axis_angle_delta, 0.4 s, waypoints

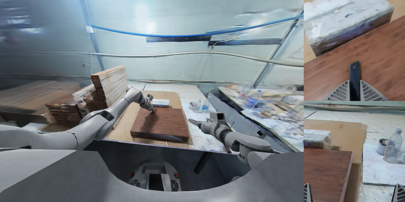R 227 -307 200, 90 0 -44, 1 -100 3, 119. L 480 16 89, 50 -38 -77, -61 -79 0, 12. Base. Camera -235 27 631, 86 0 -51, 1 -100 0

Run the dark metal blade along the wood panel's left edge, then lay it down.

right position: 0.0 0.0 0.0; gripper: 11.9
left position: -4.2 -7.4 0.0; rotation: -0.03 0.02 -1.00 14.5; gripper: 0.9
base: 0.0 0.0 0.0
